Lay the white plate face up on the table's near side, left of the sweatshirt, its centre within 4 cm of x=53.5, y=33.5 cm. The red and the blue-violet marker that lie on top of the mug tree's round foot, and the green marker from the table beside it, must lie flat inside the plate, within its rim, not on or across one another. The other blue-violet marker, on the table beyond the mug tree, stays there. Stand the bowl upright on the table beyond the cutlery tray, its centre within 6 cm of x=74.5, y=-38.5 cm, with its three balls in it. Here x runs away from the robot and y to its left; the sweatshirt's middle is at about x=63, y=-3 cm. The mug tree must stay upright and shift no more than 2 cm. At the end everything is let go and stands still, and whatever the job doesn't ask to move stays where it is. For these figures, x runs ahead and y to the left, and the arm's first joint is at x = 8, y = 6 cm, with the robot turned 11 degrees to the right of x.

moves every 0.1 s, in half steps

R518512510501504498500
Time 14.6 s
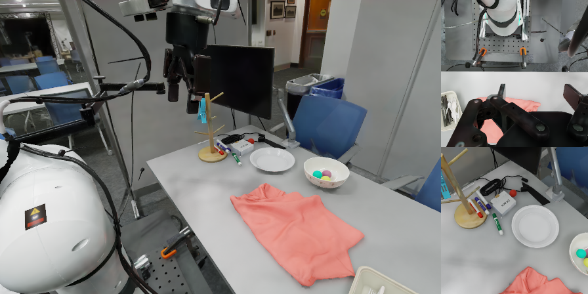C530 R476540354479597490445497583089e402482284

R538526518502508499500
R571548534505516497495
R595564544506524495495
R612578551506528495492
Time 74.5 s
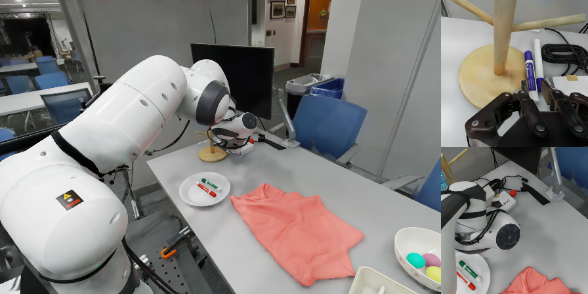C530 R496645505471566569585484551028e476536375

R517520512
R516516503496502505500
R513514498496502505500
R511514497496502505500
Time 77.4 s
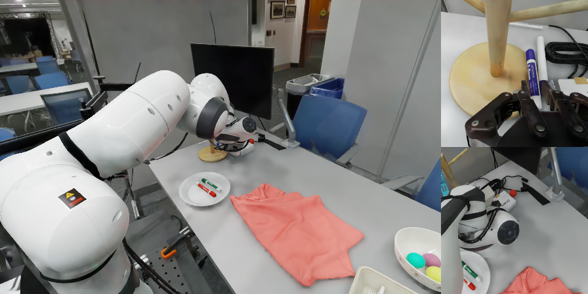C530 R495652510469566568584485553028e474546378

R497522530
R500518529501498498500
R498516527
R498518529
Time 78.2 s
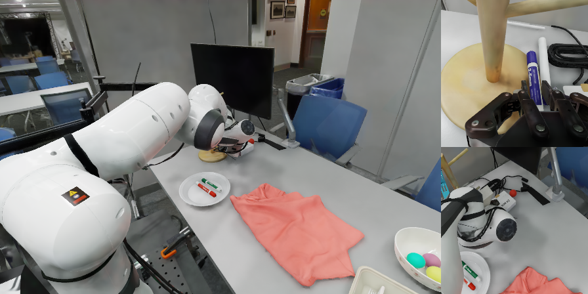C530 R493656514469566569583484553028e472554379

R500510515
R500508513
R501508511499498498472
R500506508499498498471
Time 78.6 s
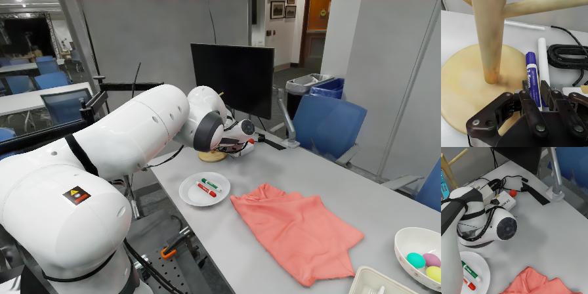C530 R494656515468566569583484554025e471556380

R500506506499498498475
R501506502501500498483
R502506501500500500483
R501506496500500500483
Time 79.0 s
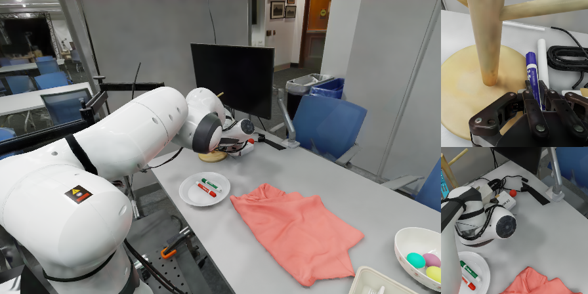C530 R493656516468566568582483554017e470558380

R501506496
R501506496
R501506496
R501506496
R502506494
R502506494
R502506494
R502506494
R502506494
R502506494
R502506494
R502506494
R508490486
R515474477
R532460451
R548448425
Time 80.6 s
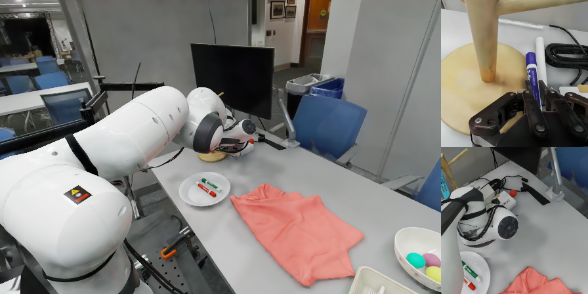C530 R496656514469566568583483554017e472556379

R553436388
R546426363499496502490
R501430346499494504490
R456436334498492506490
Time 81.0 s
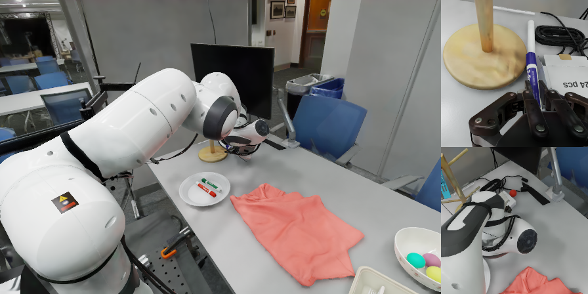C530 R507652499468566568583485553017e481542373

R414446330496488507490
R392454325494488505490
R388458324493488504490
R389458322493488502490
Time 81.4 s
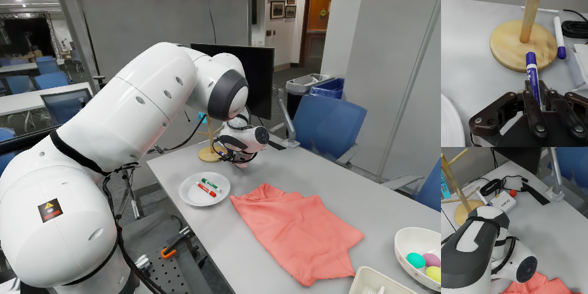C530 R496651479461566565582492557017e486526364

R393458323493488502490
R399458323496488501490
R400458326496488501490
R402458326496488501490
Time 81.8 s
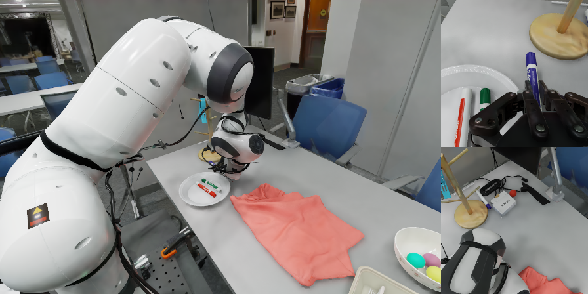C530 R484651458456567560579498561017e487515356

R403460331498488501490
R406462336498488501490
R416472349500490500490
R427484361501492498490
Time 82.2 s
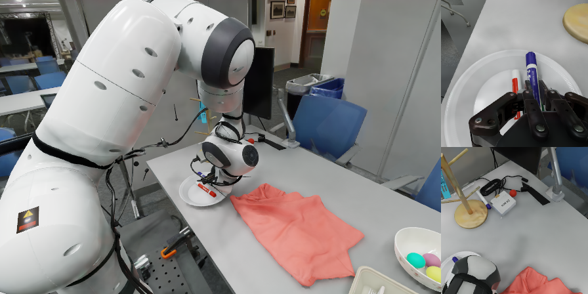C530 R473652437452567556577502564017e487507350

R444492389503494497490
R456496411505494497490
R469486443506496495490
R479478464506496495490
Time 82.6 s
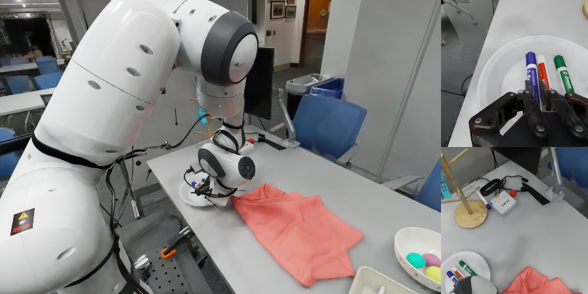C530 R468655427450567555576504565017e488506347

R486474479506498495490
R486472483506498495490
R486472483506498495490
R486472483506498495490
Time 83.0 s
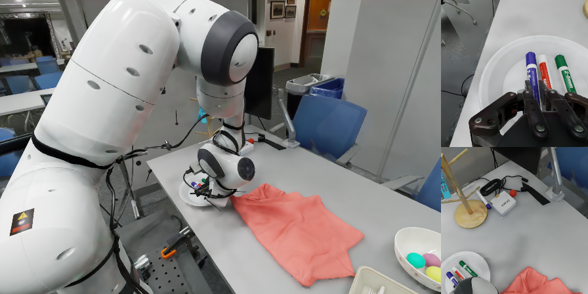C530 R468654426450567555576503564017e488505347

R488474484506496495490
R492478485504496495490
R495486490
R497492495
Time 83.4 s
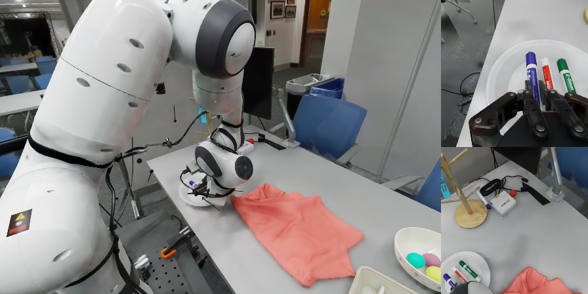C530 R467651424451567556575500566017e486502345

hold
R499504502
R499506504
R501506504
R501506504
R501506504
R501506504
R501506504
R501506504
R501506504
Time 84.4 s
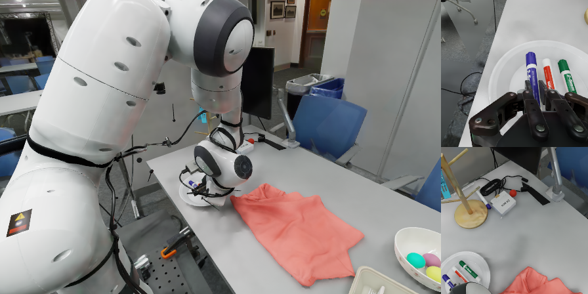C530 R466651424451567556575500566017e486502345

R501504504
R501504502
hold
hold
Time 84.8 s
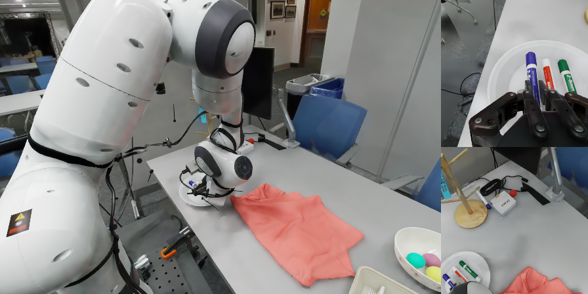C530 R466651424451567556575500566017e486502345

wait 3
R500510500
R500518500
R502518501
R502524499
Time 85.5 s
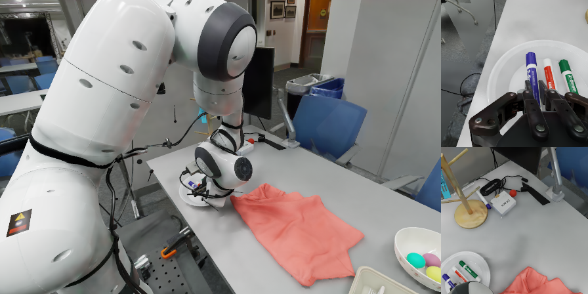C530 R466652425450566556575500566017e487504345

R504526499
R505528497
R505522497
R505522497
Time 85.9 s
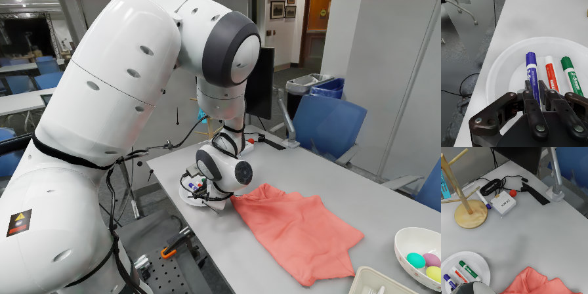C530 R465655425450566556575500566017e489506346

R505524497
R505524497
R505520497
R504516499
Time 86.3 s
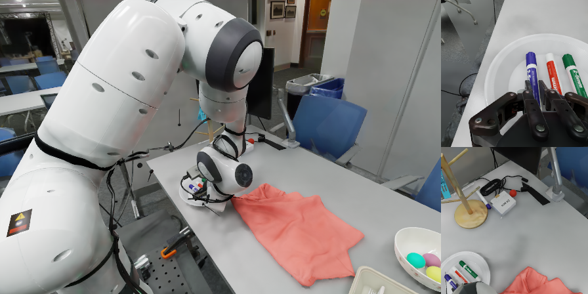C530 R465657425450566557575500566017e490508347

R504512499497502497514
R505508497497502497512
R505508497497500497512
R506508495
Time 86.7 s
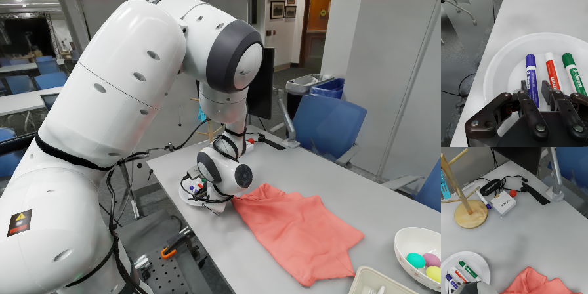C530 R466657425451566557576500566029e490508347

R503506497
R501504496
hold
hold
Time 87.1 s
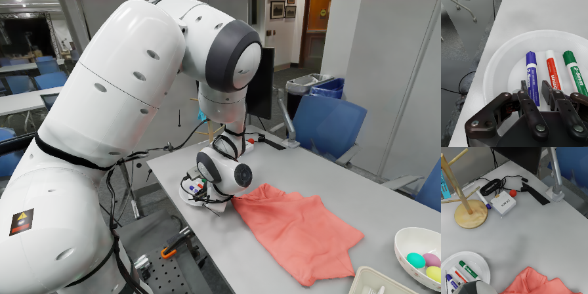C530 R466658424451567556575500566029e489508348

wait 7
R502480499
R506462495
R512432489499500502505
R513408479499500502505
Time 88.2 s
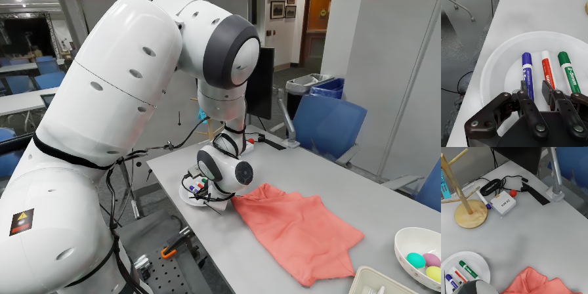C530 R468655425452567556576499565032e488505346

R517386463499498502527
R520374448499498504522
R521380439499498504540
R520390433499498504532
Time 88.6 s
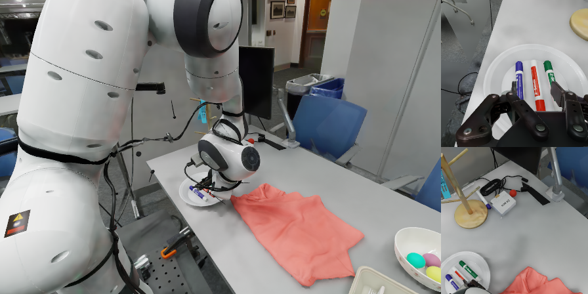C530 R473641422453567557576498564061e480494340

R510412438499496504532
R504432445496496505523
R494456456496496505513
R489474467496496505500
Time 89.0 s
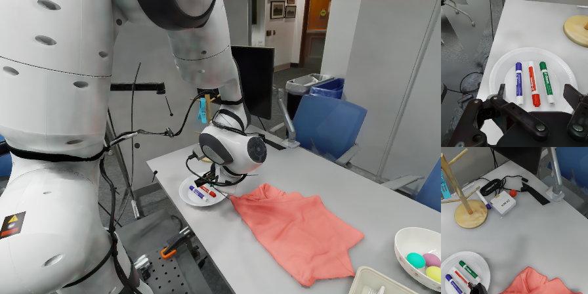C530 R476632418453567558577498564089e474487334

R487484475496496505500
R486488479498496506500
R487490481498496506500
R489490482498496506500
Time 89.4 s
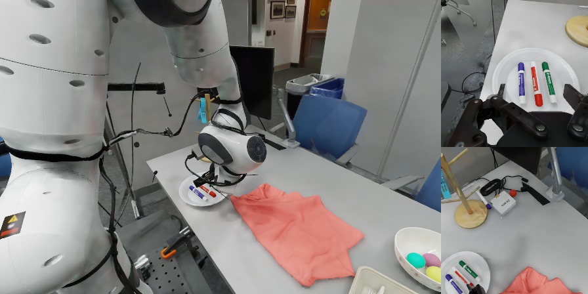C530 R475632416452567557576499565089e473486334

R493490483
R497490489
R500494494
R498496499
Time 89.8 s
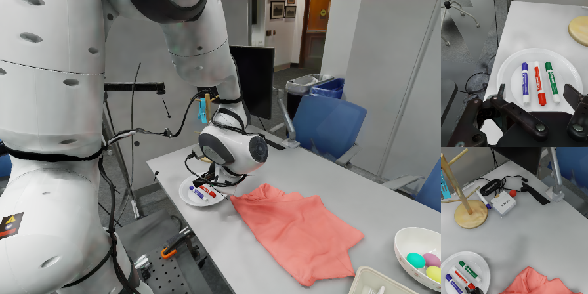C530 R475630414451567556575501566089e472485332

hold
hold
hold
hold
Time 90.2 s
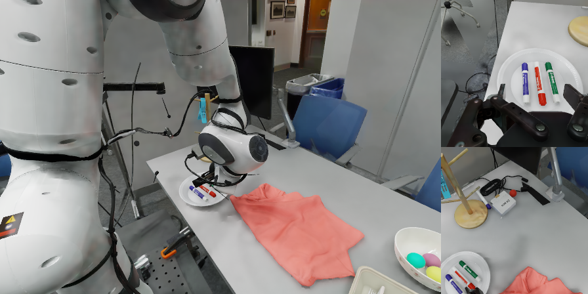C530 R475630414451567556575501566089e472485332

hold
hold
hold
hold
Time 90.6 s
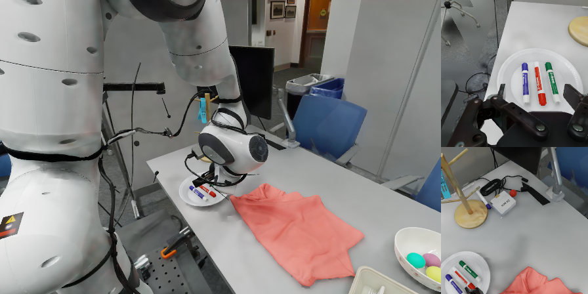C530 R475630414451567556575501566089e472485332

hold
hold
hold
hold
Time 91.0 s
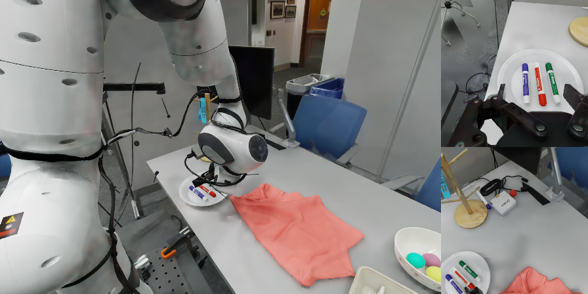C530 R474630414451567556575501566089e472485332

hold
R502502501
R502502501
R502502501
hold
R502502501
R502502501
R502502501
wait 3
R504502501
R504502501
done
